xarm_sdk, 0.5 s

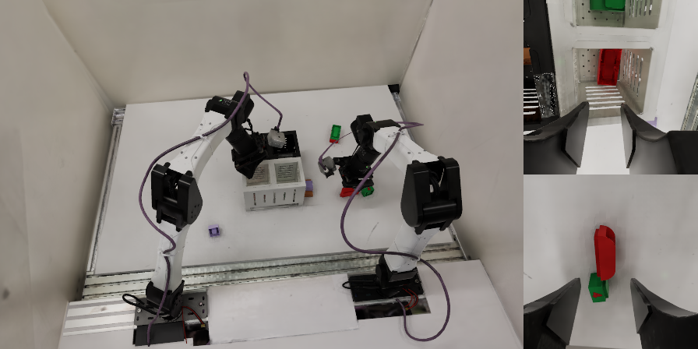R 311 -276 75, -3 26 -97, 99 11 0, 53. L 348 49 147, -15 -44 -88, -98 -4 19, 36. Camera -184 49 966, 53 -3 -85, -10 -100 -2
right.set_servo_cartesian([310.8, -275.9, 74.7, -179.8, -15.0, 96.5])
right.set_gripper_position(519)
left.set_servo_cartesian([348.2, 48.8, 147.0, 167.8, -25.3, -82.3])
left.set_gripper_position(359)

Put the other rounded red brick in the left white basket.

right.set_servo_cartesian([313.2, -276.7, 72.5, -180.0, -15.1, 97.2])
right.set_gripper_position(530)
left.set_servo_cartesian([312.9, 79.7, 188.6, 177.1, -37.5, -84.5])
left.set_gripper_position(472)
